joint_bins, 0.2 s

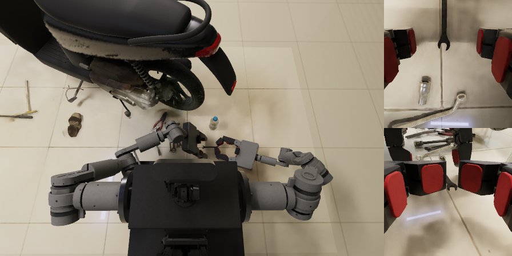R joints 135 -52 -51 43 -126 -70 12, 352 -188 65, 35 86 -37, 93 -36 4, 2. L joints -111 -113 152 -55 -24 61 32, 351 -119 39, -3 -46 -89, -100 6 0, 106. Camera -28 -15 1425, 36 -1 -93, 0 -100 1

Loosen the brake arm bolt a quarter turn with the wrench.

128 128 128 128 128 128 128 0 128 128 128 129 128 127 128 255
